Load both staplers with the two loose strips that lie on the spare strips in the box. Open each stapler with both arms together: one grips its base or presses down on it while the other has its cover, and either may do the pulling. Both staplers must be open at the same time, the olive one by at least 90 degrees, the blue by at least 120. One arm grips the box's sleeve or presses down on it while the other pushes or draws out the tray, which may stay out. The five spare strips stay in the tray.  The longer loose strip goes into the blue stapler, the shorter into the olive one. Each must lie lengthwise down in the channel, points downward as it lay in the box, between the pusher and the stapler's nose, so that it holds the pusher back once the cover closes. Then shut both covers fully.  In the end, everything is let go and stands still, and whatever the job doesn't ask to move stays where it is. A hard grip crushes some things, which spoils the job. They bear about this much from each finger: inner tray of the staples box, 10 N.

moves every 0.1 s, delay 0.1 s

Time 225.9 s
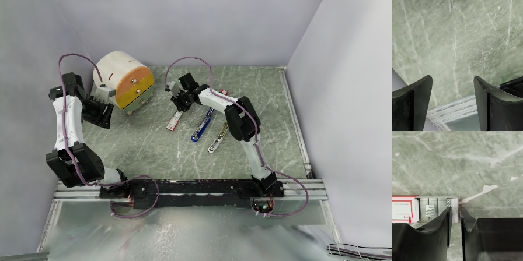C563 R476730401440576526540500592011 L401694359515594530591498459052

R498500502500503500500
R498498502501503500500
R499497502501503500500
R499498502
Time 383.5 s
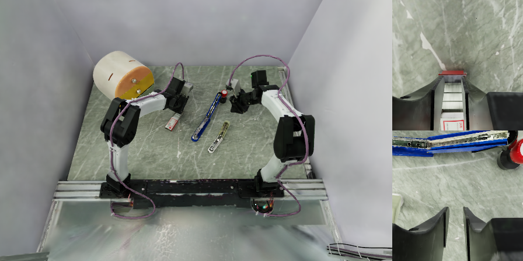C563 R542712390439573531544499590019 L479732402527583550587501451021

hold
hold
hold
hold
L499501499
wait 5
L500500500499499501495
L500500500499499501495
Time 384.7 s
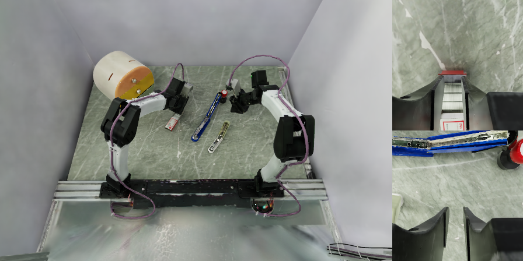C563 R542712390439573531544499590019 L479732401527583549587501451020

L500500500499499500495
L500500499499500500495
L500500499499500500495
L500500500499500500495
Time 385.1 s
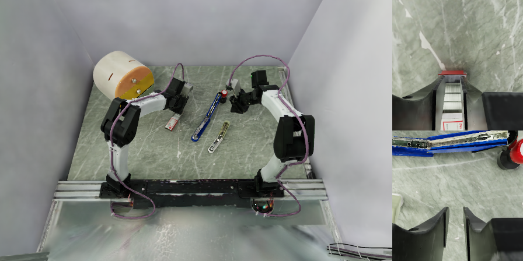C563 R542712390439573531544499590019 L479732401527583549587501451018

L500500500499500500508
hold
hold
hold
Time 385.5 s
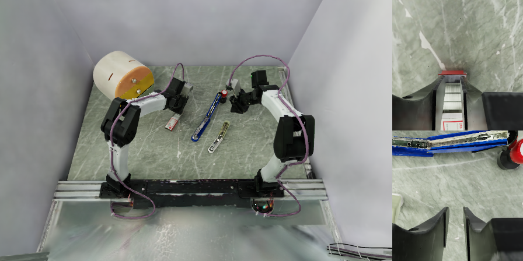C563 R542712390439573531544499590019 L479732401527583549587501451018

hold
hold
L500497501
L501494501501500499500
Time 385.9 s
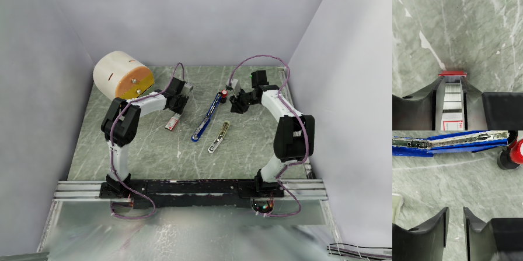C563 R542712390439573531544499590019 L479732401527583549587501451018

L501491501502500499500
L501488502503500498500
L502485503504500498500
L502482504505500498500
L502479504505500497500
L502476504506500497500
L502477504506500497500
L502477504506500497500
L502477504506500497500
L502477504506499497500
L503477504506500497500
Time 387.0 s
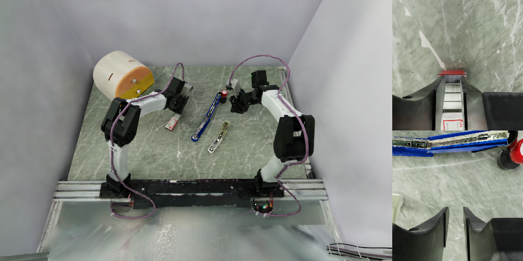C563 R542712390439573531544499590019 L479732401527583549587501451018

L502479504505500497500
L502486503504500498500
L501497501
L500504500
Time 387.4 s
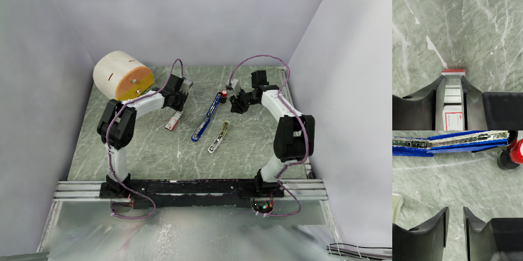C563 R542712390439573531544499590019 L480725402529580553587501451018

L501506500
L501505500
L501505500
L501505500
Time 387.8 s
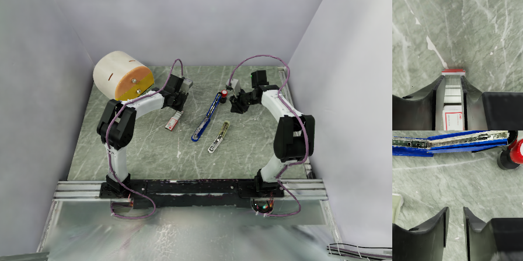C563 R542712390439573531544499590019 L480725402529580553587501451018

L500505500
L500504499
L500504499
L500504499
L500504500
L499504500
L499504500
L500503500
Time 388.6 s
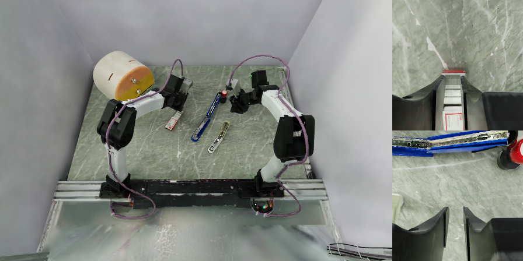C563 R542712390439573531544499590019 L480726402529580553587501451018

hold
hold
hold
hold
